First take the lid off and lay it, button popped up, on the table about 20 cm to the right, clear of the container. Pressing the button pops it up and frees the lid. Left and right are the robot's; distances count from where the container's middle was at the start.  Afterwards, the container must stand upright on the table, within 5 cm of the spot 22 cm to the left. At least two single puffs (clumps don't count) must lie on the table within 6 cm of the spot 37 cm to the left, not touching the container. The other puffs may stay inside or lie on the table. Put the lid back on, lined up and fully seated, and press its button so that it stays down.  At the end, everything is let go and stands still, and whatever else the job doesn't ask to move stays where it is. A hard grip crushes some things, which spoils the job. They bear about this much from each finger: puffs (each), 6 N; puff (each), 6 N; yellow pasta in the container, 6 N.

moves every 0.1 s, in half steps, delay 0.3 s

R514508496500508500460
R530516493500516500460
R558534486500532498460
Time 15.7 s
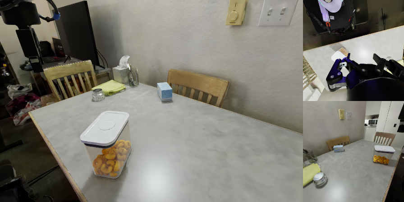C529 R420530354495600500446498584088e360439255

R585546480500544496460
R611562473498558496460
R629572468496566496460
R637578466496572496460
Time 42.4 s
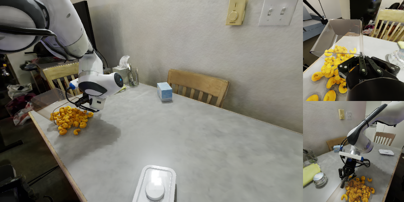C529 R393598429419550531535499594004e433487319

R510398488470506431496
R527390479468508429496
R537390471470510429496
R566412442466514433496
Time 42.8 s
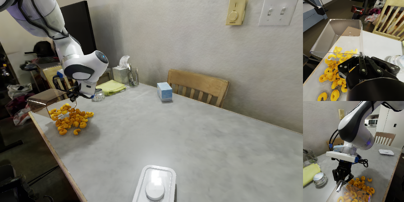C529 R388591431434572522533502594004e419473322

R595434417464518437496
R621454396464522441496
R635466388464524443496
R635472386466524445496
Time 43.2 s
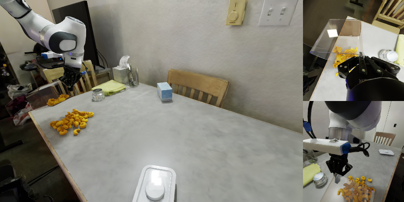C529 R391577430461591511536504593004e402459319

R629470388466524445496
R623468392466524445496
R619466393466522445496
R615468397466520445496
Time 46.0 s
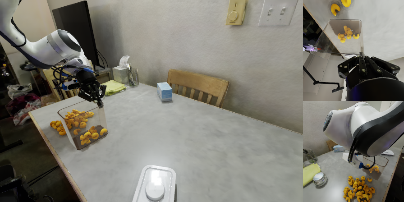C529 R446580386548572449569506573004e392461325

hold
hold
R498498498
R498498498
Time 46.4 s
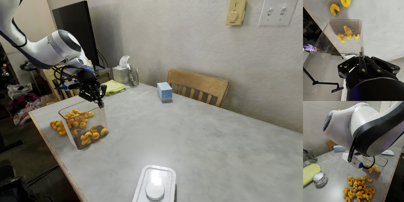C529 R447580386548572449568506573004e392461325

R498498498
R498498498
R498496496502502502539
R498496498502502502539
R498496496502502502536
R498500496500502502527
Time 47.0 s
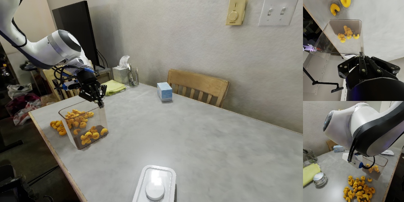C529 R447580386548572449568507573005e392461325

R498480494500502502519
R496456492500502502510
R511430466504496508540
R524410437506490516539
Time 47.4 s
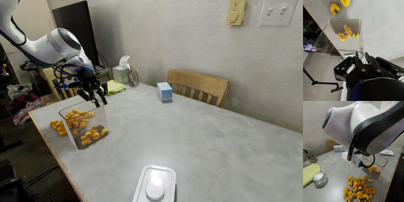C529 R447579387548572450568506573036e392460324

R547430391511482528539
R562458360519474539532
R569486336523470545524
R567500324525468547515
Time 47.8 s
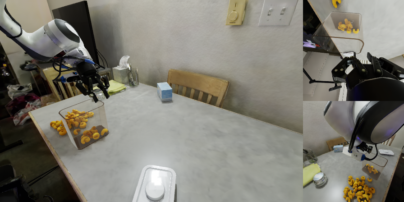C529 R451570384547575453564508576053e392455318

R559506326527466547507
R555506334527466545500
R555514346527468541500
R560522356527470539500
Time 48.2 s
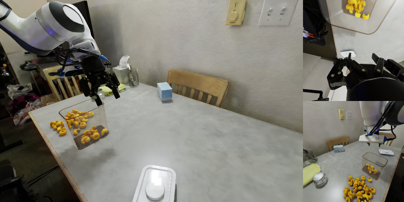C529 R463566366537586465552512585082e394444299

R568542368525474535500
R576558378521478531500
R583580390517484525500
R591598403515488520500
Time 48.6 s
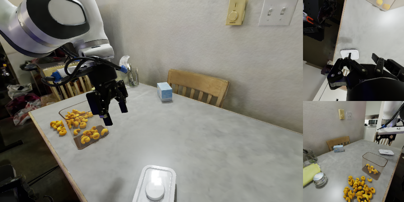C529 R477568338518597483532510594081e393438282

R593614417512494516500
R598622425510498514500
R590608445506500510500
R579592462504500508500
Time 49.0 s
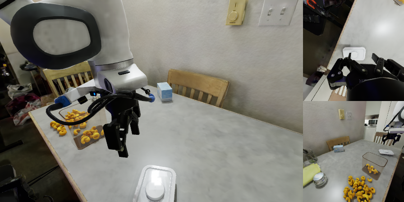C529 R488576319506600496523503597081e400440281

R554562490
R534540507
R520522517
R513514518
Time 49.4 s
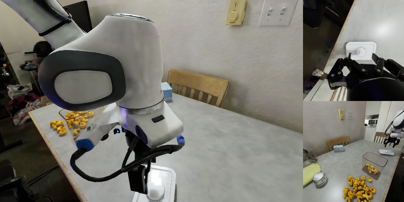C529 R498588308502600499523500597081e412446286

R510512514
R510512510
R508514506
R506512502
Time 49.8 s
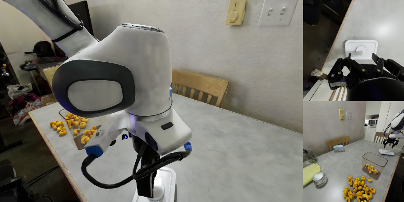C529 R501592308501600500522500598081e416448288

R504508500
hold
hold
R498496502
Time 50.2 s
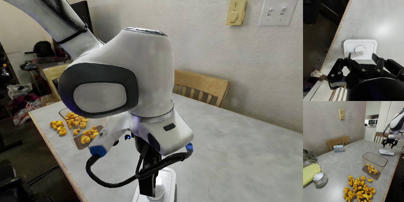C529 R502593309500600500523500597081e417449289

R498496502
R496496500
R496498500
R496498500
R496498500
R496498500
R496498500
R496518500
R496538500
R496554498
R500564496
R504560496
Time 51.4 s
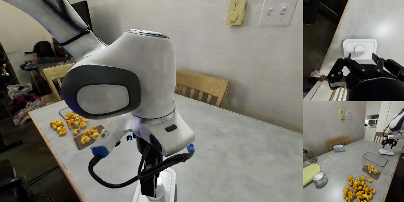C529 R502594309500600500523500597081e418450290

R508554496
R512536498
R514524498
R516512500
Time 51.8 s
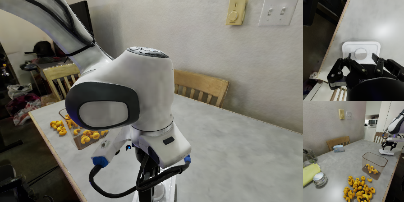C529 R500600309498600500523500597081e421452291

R516508500
R514506500
R512506500
R510508500500498496460
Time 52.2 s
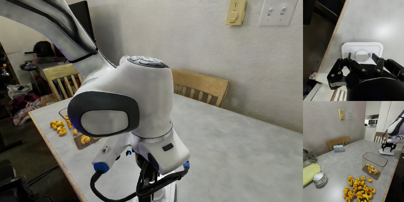C529 R500604309498600500523500597081e423454292

R506508500500498498460
R504506500500498500460
R502502500500500500460
R502500500500500500460
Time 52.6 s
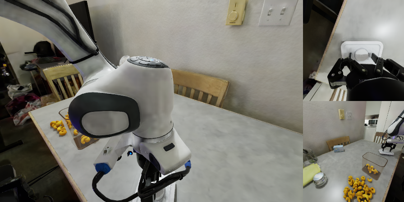C529 R501604309500600500522500597074e424455292

R498502498498500500460
R496478498498500500460
R496454498498500500460
R482412511498508500460
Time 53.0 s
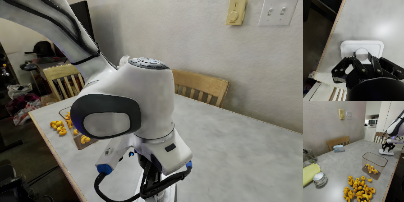C529 R502605309500600500522500598050e424455292

R467372525498514500490
R434350550498528502490
R402344567500538504490
R378350576500544504490
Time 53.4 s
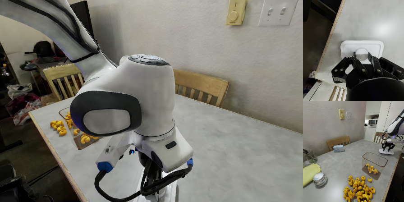C529 R503602310501600500523499597050e422453292

R366360574498548504490
R362370570498548504490
R364378566496548502490
R362394570496542502490
